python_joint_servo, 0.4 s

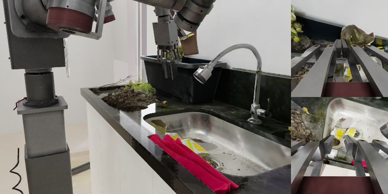R joints -14 69 50 -92 63 123 54, 403 -192 182, 20 6 -98, 24 -97 -1, 28. L joints -20 96 -3 -41 -75 76 -75, 625 56 312, 61 -16 -77, 7 -97 25, 3. Camera -83 -1011 326, 41 88 -24, 91 -42 0
right.servo_j([-0.249, 1.202, 0.876, -1.611, 1.095, 2.145, 0.944])
right.gripper.move(0.028)
left.servo_j([-0.357, 1.672, -0.046, -0.719, -1.306, 1.330, -1.310])
left.gripper.move(0.003)

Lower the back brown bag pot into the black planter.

left.servo_j([-0.309, 1.628, 0.026, -0.725, -1.369, 1.242, -1.241])
left.gripper.move(0.000)
